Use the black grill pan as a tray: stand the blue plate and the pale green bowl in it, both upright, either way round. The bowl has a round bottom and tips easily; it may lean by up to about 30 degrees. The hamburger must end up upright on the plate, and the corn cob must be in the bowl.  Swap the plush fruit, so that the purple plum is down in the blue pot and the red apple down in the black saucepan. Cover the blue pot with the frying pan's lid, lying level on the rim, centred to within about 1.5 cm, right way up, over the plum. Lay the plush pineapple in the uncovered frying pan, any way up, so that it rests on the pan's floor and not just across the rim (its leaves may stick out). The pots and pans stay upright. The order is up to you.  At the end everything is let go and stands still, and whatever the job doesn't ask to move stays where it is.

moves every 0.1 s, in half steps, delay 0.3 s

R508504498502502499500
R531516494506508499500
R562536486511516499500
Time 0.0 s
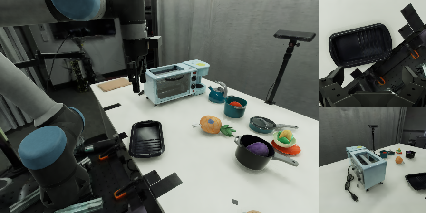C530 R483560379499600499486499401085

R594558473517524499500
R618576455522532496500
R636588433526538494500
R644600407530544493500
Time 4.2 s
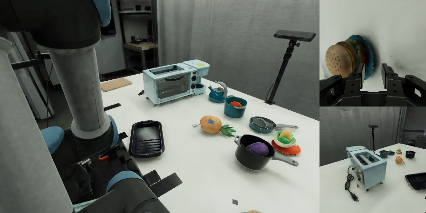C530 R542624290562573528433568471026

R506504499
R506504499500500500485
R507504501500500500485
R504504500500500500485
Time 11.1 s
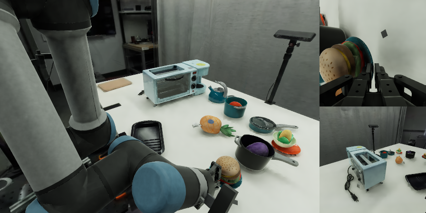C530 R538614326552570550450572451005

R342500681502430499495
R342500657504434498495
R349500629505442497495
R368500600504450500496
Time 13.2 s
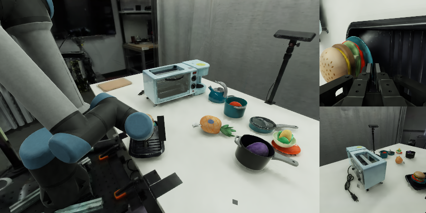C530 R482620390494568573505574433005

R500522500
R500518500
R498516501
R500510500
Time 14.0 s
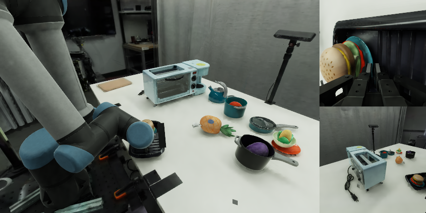C530 R482627390494568573505574433005

hold
hold
hold
hold
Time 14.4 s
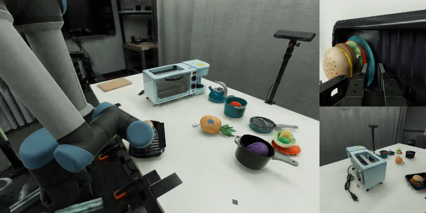C530 R482627390494568573505573432015

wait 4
R501492493
R501486484
R502474481
R504470485
R503446492499500498513
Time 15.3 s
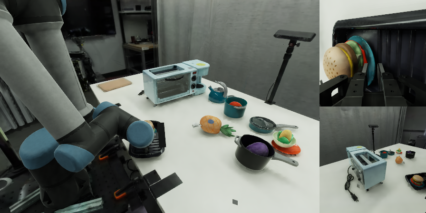C530 R482627390494568573505573432014

R502426495497500499513
R501416497490500498540
R502422499486500498540
R502454499488500499540
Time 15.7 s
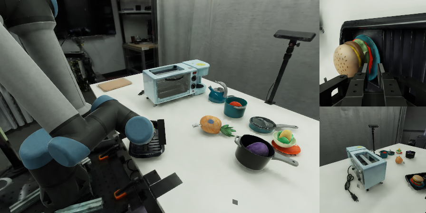C530 R482620388494568573505573432020

R502480499496500500540
R502500499500500500533
R500500500500500500521
R500500500500500500509
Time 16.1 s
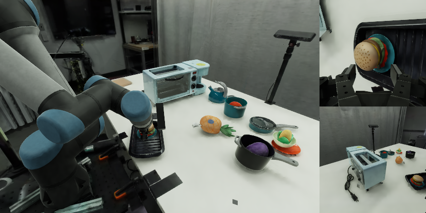C530 R482608387494573568506568427058

hold
hold
hold
R505498497
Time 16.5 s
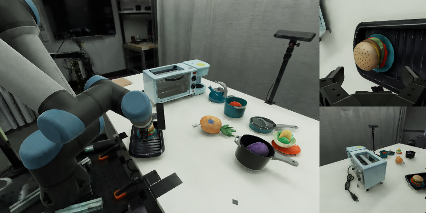C530 R482608387494573568506568427085

R516492492497498499500
R534482484495496498500
R552474473492494497500
R570468467490490498500
R589462460488488497500
R606460457485486496500
R622460453483486497500
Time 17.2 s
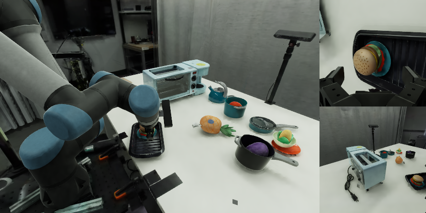C530 R489604384493576565509565425085

R637462453480484496500
R650464453480484496500
R661470457480482494500
R670476461477482493500
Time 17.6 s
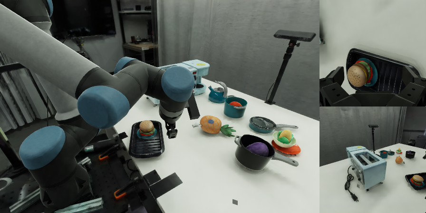C530 R509597376490582557517558420085

R675486468477482493500
R679494472476482491500
R681506480477482493500
R678514488476482491500
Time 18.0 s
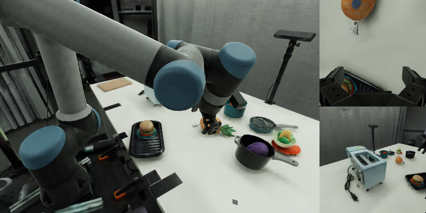C530 R539591368488589543528545415085

R671522496477484493500
R664528504478484491500
R654536511478486491500
R640540515480486490500
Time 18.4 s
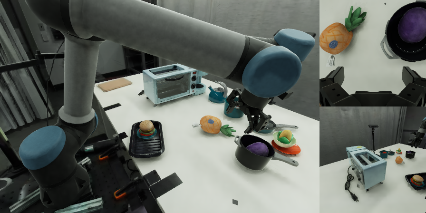C530 R572592364489595528540530413085

R627544520480488492500
R612544522483488493500
R598546524484490494500
R582542523486490493500
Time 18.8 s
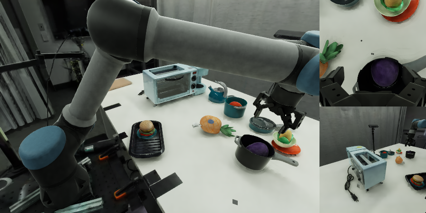C530 R600597366494599514549515414085

R566540522488492494500
R551534520491494495500
R536526516494496496500
R520518510
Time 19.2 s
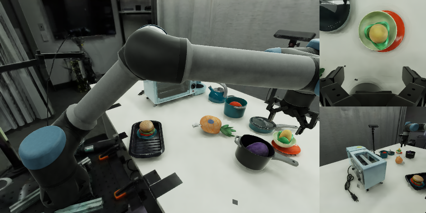C530 R618604370498600504555505417085

R508510503
R503508501
R500506500
R500506500
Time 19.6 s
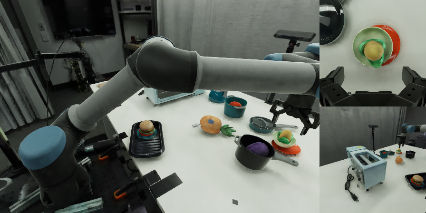C530 R624607373500600501557500418085

R500506500
R500504500
hold
hold
hold
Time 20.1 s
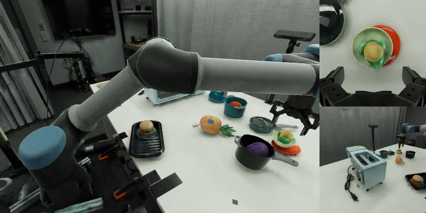C530 R624608373500600501557500418085

R498510501
R498520501
R498528501
R500528500
R498530501
R498532501
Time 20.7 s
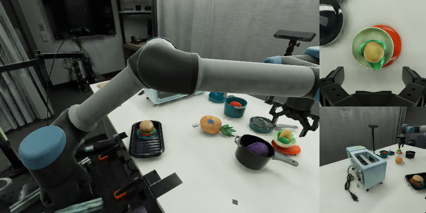C530 R624610373500600501557500418085

R498532501
R498532501
R498532501
R497532499
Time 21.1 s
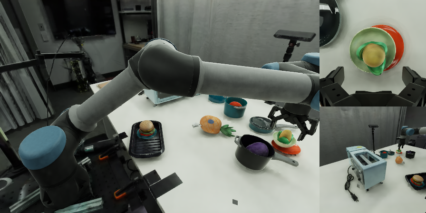C530 R624615373500600501557500418085

R497532499
R497532499
R502530504
R504526505
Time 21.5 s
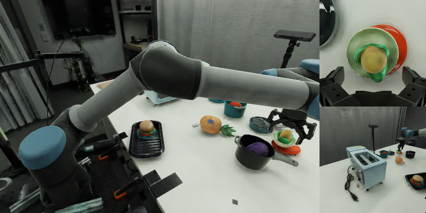C530 R624620373500600501557500418085

R511518508
R516512510
R518506514
R518504514
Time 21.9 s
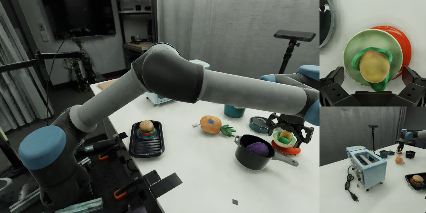C530 R625625374500600501557500418085

R513502509
R511502508
R504502505
hold
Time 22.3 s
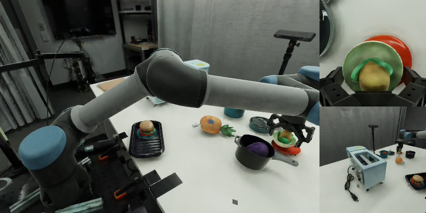C530 R628626376500600501557500418085

R500500500498500501460
R500500500498500501460
R500500500500500500460
R497502499500500500460
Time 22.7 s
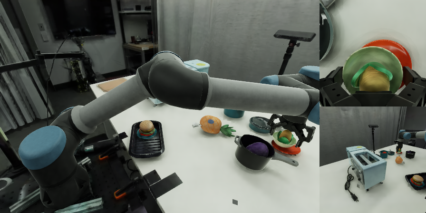C530 R629626376500600500557500418085

R497502499500500500460
R497502499500500500460
hold
hold
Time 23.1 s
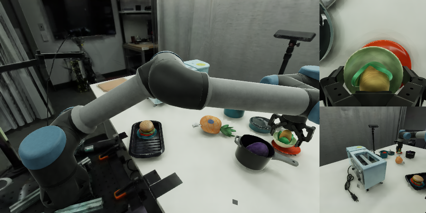C530 R629626377500600500557500418079

hold
hold
R497494499
R497484499
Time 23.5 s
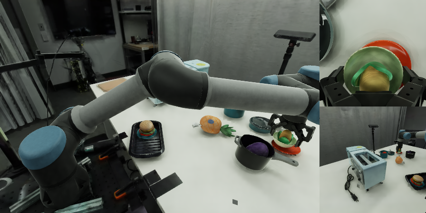C530 R629626377501600500557500418079

R497468499
R499452498
R502436499
R502428499
R502446499
R502468499
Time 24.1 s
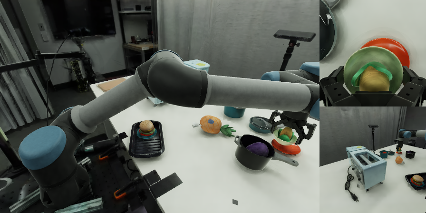C530 R628622377499600500557500418079

R502486499
R502486499
R502490499
R502488499
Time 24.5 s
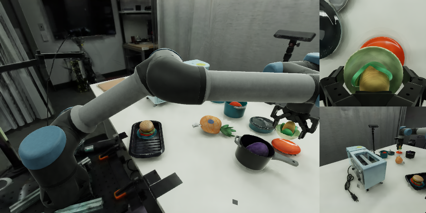C530 R629615377500600500557500418079

R502492499
R499494498
hold
hold
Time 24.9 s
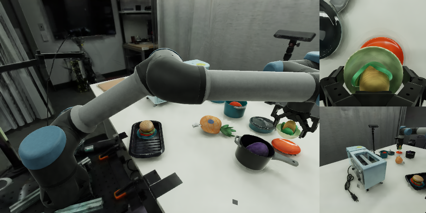C530 R629614377500600500557500418079

hold
hold
hold
R500500500498502501490
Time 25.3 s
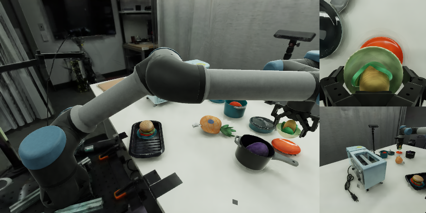C530 R629613376500600500557500418079

R495496503498506501490
R488490503500510500490
R478486506501514502490
R472480507500520500490
R463474506500526500490
R455470508500532500490
R447466510500534500490
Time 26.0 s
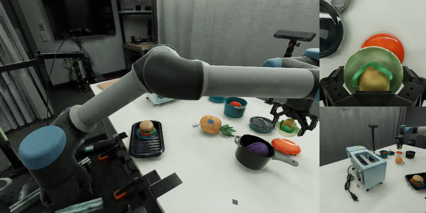C530 R626611377500600500551500414079

R439464511500538500490
R428464512500542500490
R419462512500546500490
R410464512500548500490
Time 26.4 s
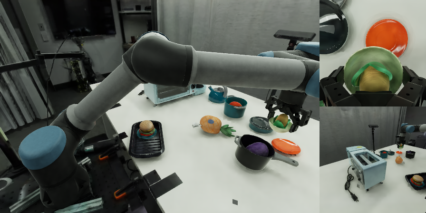C530 R618606378500600500533500406079

R401468511500550500490
R394470510500554500490
R385472510500554500490
R375478508500556500490
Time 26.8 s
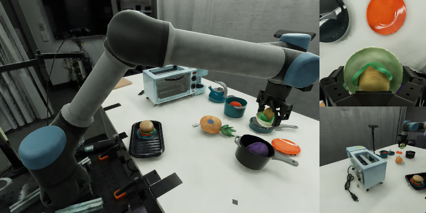C530 R603599379500600500505500400079

R368484507500556500490
R363488505500558500490
R360496504500558500490
R355502502500558500490
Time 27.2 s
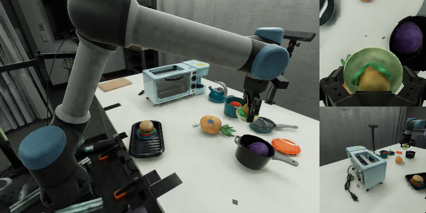C530 R582595380500600500470500405079

R352510501500558500490
R352514500500556500490
R352522500500556500490
R355526498500554500490
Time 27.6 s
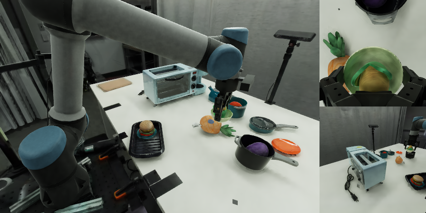C530 R557594381500600500437500422079

R357532497500552500490
R363534496500550500490
R369538494500548500490
R378540494500544500490
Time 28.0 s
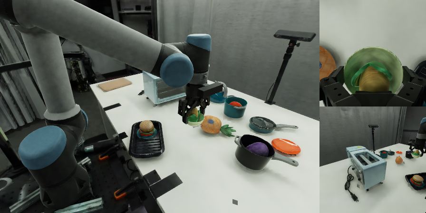C530 R530598380500600500414500449079

R384542493500542500490
R395540494500538500490
R404540494499534503490
R418536495499528503490
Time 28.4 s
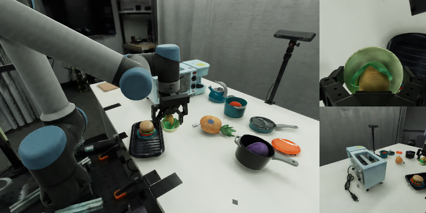C530 R506604379500600500403501476079

R429532496500524500490
R445526495500520500490
R459520497500514500490
R475514499500508500490
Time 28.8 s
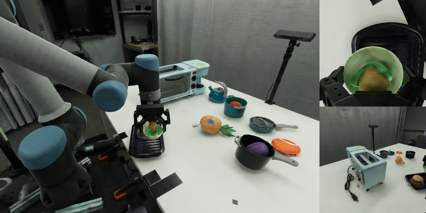C530 R490611378500600500400500497079

R487508500
R496504500
R498502501
R496504502
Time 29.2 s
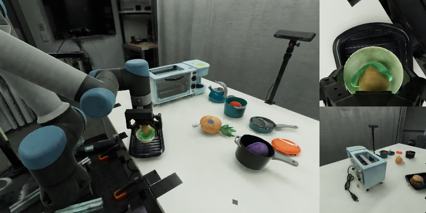C530 R483614377501600500400501506079

R496504502
hold
hold
hold
R502510499
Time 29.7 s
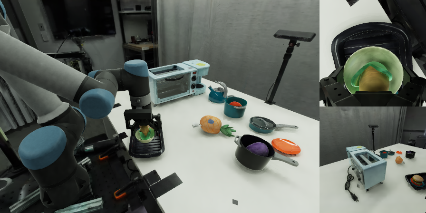C530 R483614377501600500400501506079

R502518499
R502526499
R502526499
R501526497
R499526498
R499526498
